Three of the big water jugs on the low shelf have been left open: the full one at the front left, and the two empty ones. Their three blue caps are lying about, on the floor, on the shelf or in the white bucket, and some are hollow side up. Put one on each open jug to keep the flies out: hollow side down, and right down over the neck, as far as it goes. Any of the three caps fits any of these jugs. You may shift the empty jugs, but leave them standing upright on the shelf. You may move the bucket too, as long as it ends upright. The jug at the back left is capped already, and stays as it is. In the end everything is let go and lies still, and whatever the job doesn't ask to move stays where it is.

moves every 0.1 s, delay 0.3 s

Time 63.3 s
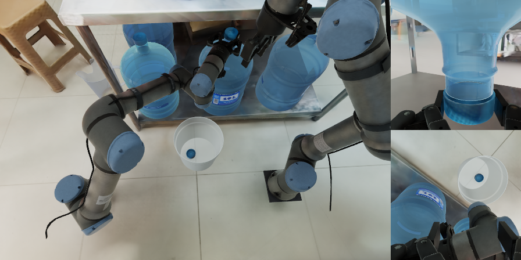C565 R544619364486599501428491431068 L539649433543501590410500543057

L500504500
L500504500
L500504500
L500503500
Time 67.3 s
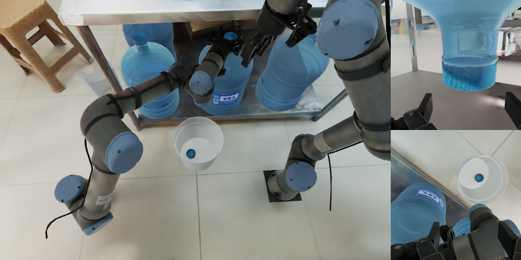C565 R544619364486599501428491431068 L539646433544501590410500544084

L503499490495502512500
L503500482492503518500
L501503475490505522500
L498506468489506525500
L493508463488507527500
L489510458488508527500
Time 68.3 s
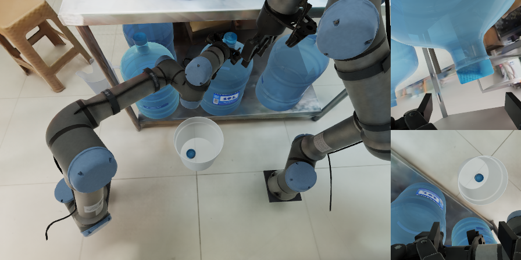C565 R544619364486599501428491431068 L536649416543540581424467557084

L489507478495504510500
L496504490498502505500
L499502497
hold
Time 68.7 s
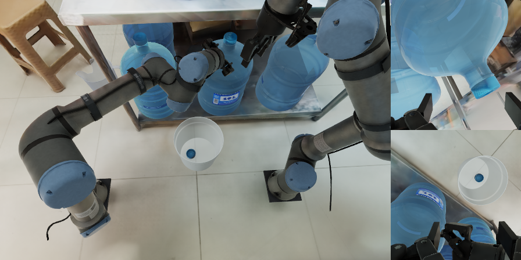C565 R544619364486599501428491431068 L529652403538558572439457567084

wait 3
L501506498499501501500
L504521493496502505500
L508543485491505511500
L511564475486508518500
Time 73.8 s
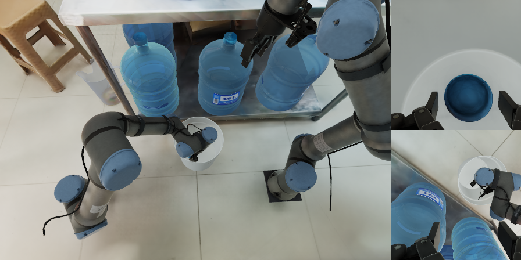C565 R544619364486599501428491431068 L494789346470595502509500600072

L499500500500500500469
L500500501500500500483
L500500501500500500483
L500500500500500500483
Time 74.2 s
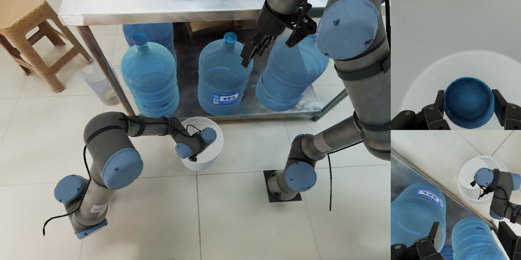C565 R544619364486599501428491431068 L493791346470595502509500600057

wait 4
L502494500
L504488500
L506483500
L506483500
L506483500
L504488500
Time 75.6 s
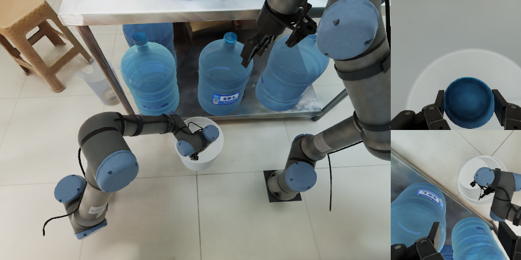C565 R544619364486599501428491431068 L495784346470595502509500600057

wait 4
L504493501
L514475504
L526449506
L534425506
L535408503
L531400498
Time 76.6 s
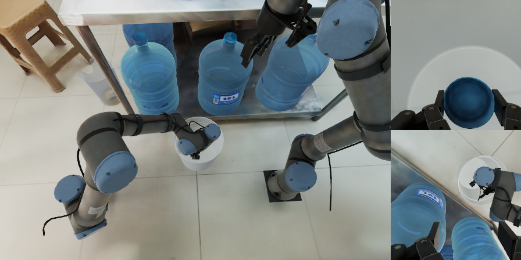C565 R544619364486599501428491431068 L498779346470595502509500600057

L523403493
L514418491
L507445493
L502475496
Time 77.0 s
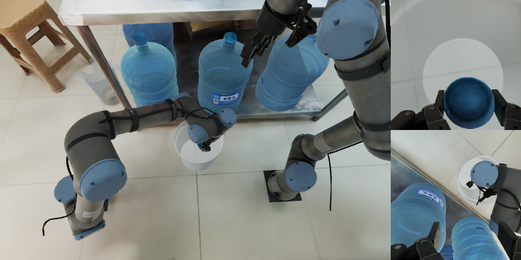C565 R544619364486599501428491431068 L510747347470595502509500600057

L500494498
hold
hold
hold
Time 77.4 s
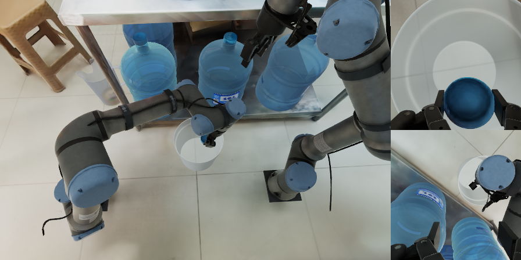C565 R544619364486599501428491431068 L513728344470595502509500600057

L501500501501499499490
L506498505504497497490
L513494509509493494490
L520489514513490491490
L526483517517486487490
L530476521519483482490
L534469522521479478490
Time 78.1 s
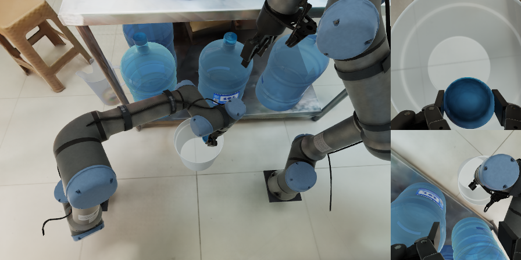C565 R544619364486599501428491431068 L516727346475597507503493600057

L535460523522477474490
L536452521521475471490
L534443519520474467490
L531437515518473464490
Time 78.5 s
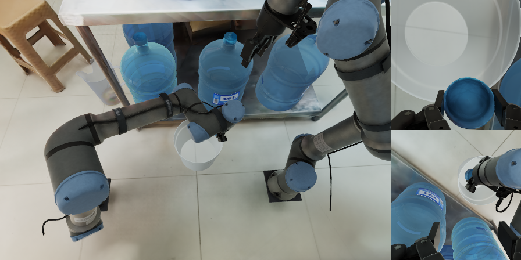C565 R544619364486599501428491431068 L528718353495596526477473594057

L526431512516473461490
L520426508514474458490
L513424504511476457490
L506425499508478457490
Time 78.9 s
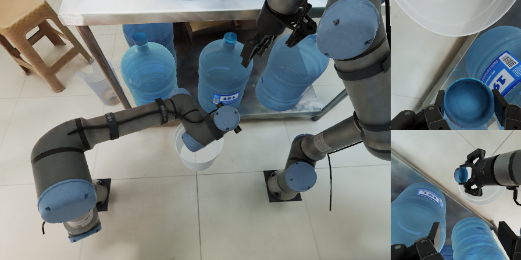C565 R544619364486599501428491431068 L540697359521584550437473573057

L500428496506481458490
L495433494504483460490
L491440492503486463490
L488449492501489468490
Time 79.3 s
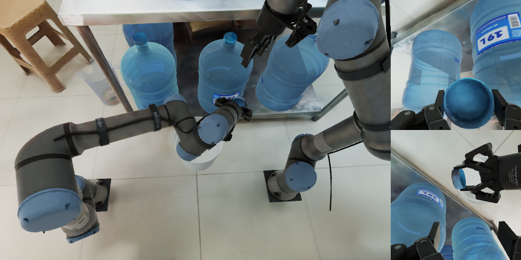C565 R544619364486599501428491431068 L545670360543559568413508548057

L488459492501492473490
L490470494500494480490
L494482496500496488490
L497493499500498495490
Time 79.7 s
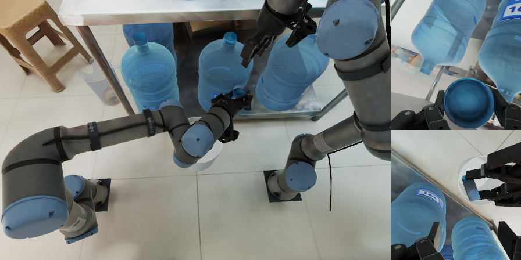C565 R544619364486599501428491431068 L542649358553536577418546534057

hold
hold
hold
hold
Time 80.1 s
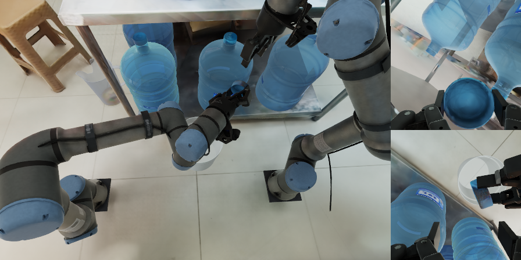C565 R544619364486599501428491431068 L540642356554529579425558530057

R500500500500501501500
R500501499499505503500
R499502498499510507500
R499503498498515510500
R498505497497520514500
R499506496494523516500
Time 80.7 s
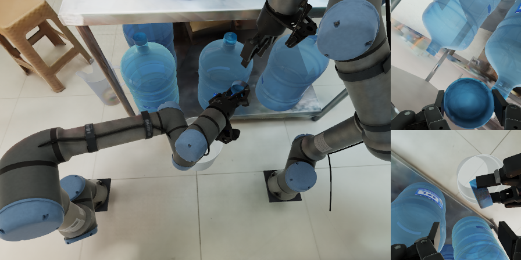C565 R544619364484599501426489434068 L540642356554529579425558530057

R500508494493526519500
R502508494491526520500
R504510493490527521500
R506511492488526522500
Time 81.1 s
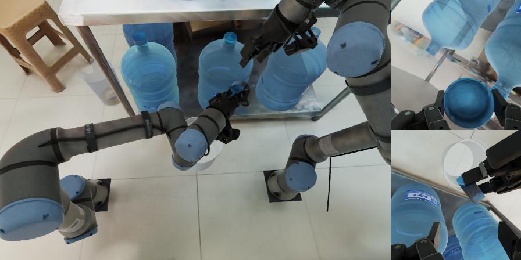C565 R543621363468595503415473455068 L540642356554529579425558530057

R508512490488525522500
R509513489487522521500
R510513488487520520500
R510514488487517518500
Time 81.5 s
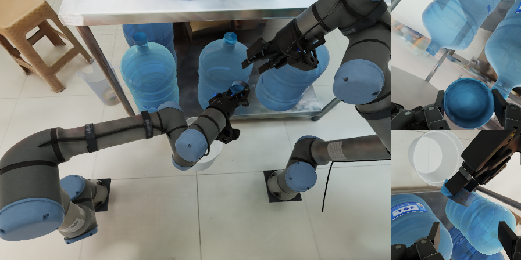C565 R544625361445583507417446488068 L540642356554529579425558530057

R510513489488514516500
R509512491490510513500
R507509493493508511500
R505505495496505507500
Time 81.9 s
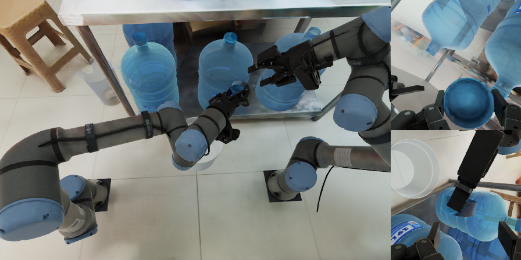C565 R547630356428569511433428516068 L540642356554529579425558530057

R502502497498502503500
hold
hold
hold
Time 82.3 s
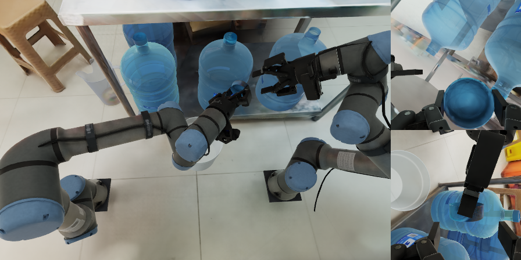C565 R550633354421560513445422528068 L540642356554529579425558530057

hold
R495503501500500500508
R490506502500500500508
R486509503500500500508
R486510503
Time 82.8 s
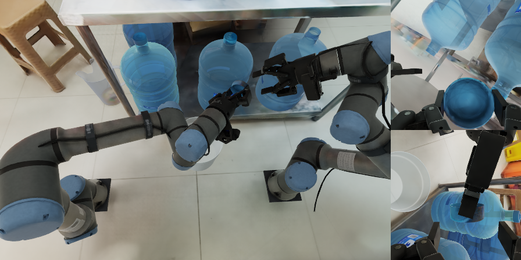C565 R550633354421560513445422528068 L540642356554529579425558530057

R486511503
R486511503
R487509502
R487509502
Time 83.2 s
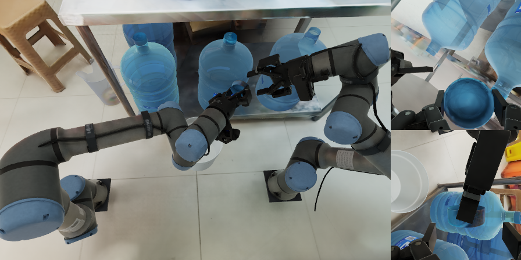C565 R545636355421560513445422528076 L540642356554529579425558530057

R487510501
R486511502
R486511501
R487511501
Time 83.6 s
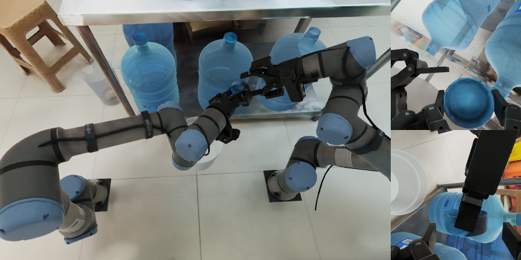C565 R541639356421560513445422528076 L540642356554529579425558530057

R491508500
R496504500500500500464
R499501500500500500464
R500501500500500500464
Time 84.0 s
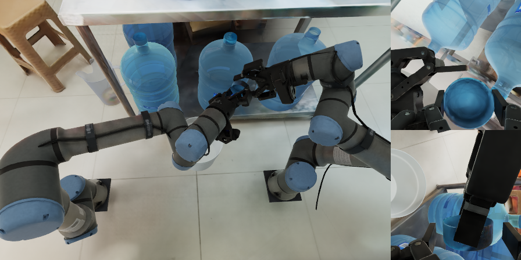C565 R536643357421560513445422528076 L540642356554529579425558530057

R500500500500500500479
R500500499500500500484
R500500499500500500484
R500500500500500500484
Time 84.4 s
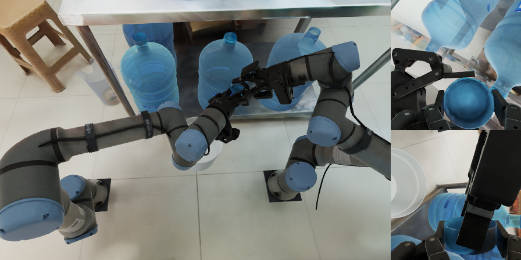C565 R536643357421560513445422528056 L540642357553528580424558530057

hold
hold
hold
hold
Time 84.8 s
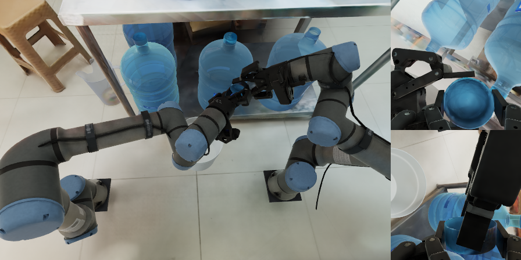C565 R536643357421560513445422528056 L540642357554528580425558530057

L500500499500501500514
L500500499500501500511
L500500499500501500511
hold
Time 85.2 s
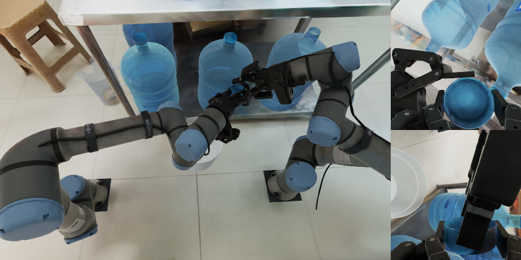C565 R536643357421560513445422528056 L540642357554528580425558530057

hold
hold
hold
hold
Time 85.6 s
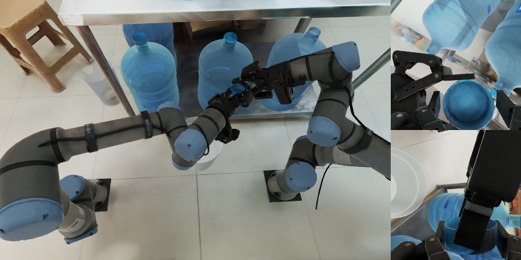C565 R536643357421560513445422528056 L540643356554529579425558531067

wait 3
R501498501 L499497497
R502496503 L497493494
R502494504 L496491492
R502494504 L496491493
R502495503 L497492494
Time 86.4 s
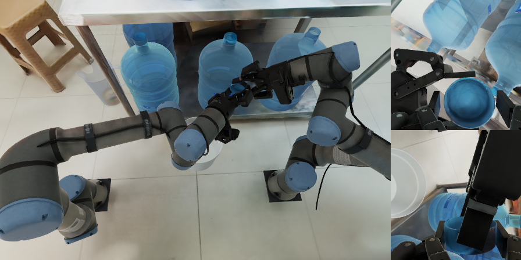C565 R536643357421560513445422528056 L539642356554528579425558531067

R503496503 L497492495
R502497502 L498493495
R502497502 L498494496
R502497502 L499495496
